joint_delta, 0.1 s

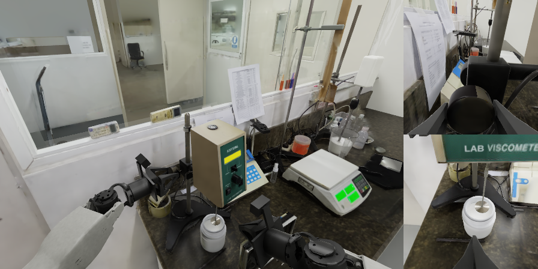R joints -16 -47 37 132 -59 -42 -22, 493 -47 218, 68 56 -46, 63 -77 0, 0. L joints 19 41 -22 -97 49 11 29, 677 162 255, 63 -78 1, -77 -63 7, 46. Torso joints -192. Base. Camera 150 59 690, 88 0 -48, 0 -100 0

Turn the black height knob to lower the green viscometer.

L516528468499364401498495
